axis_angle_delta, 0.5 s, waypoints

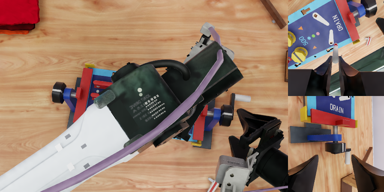R 237 -183 132, 59 63 -51, 70 -9 71, 63. L 247 -55 198, 26 -27 -93, -56 -82 8, 12. Camera 148 -1 755, 24 0 -97, 0 -100 0

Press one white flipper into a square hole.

right gripper: 6.4
left position: 0.6 0.5 -3.7; rotation: 0.99 0.10 -0.06 6.1; gripper: 0.0
